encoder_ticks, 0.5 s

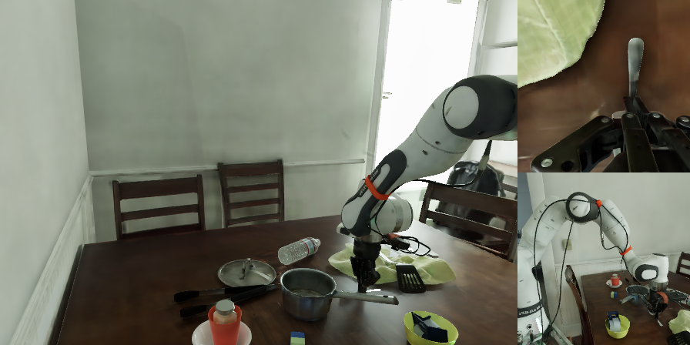R joints -38 40 2 -108 1 148 -89, 499 -376 19, 0 0 -100, -79 62 0, 6. Camera 185 565 578, 60 -77 -22, -79 -62 3
1614,2504,2066,817,2055,3736,1041,6

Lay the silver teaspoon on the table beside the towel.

1614,2501,2066,812,2055,3736,1040,5
